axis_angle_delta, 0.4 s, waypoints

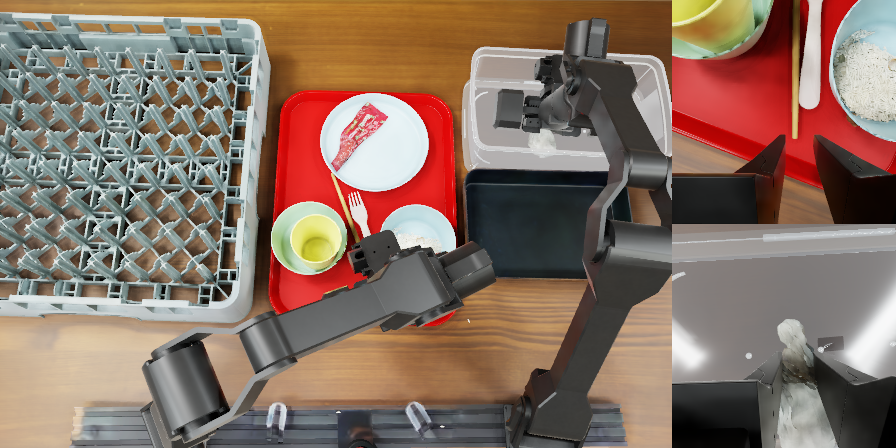R 490 -320 37, 29 -5 -96, -11 -99 2, 17. L 192 -41 72, 25 9 -96, 34 -94 0, 19. Camera 26 32 900, 31 0 -95, 0 -100 0

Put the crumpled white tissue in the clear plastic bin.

right position: -0.1 0.0 -1.0; rotation: -0.85 0.50 0.13 0.4; gripper: 1.0
left position: 0.0 -0.1 0.0; rotation: -0.78 -0.24 0.57 0.4; gripper: 1.9
